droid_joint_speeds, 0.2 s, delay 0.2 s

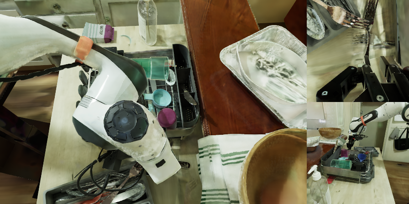R joints -1 55 -8 -67 19 130 -16, 802 -60 99, 17 13 -98, 0 99 13, 22. Camera 816 -223 752, -10 45 -89, 97 22 0

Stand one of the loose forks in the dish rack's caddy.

[0.01, -0.01, -0.01, 0.01, -0.02, -0.02, 0.03, 0.73]
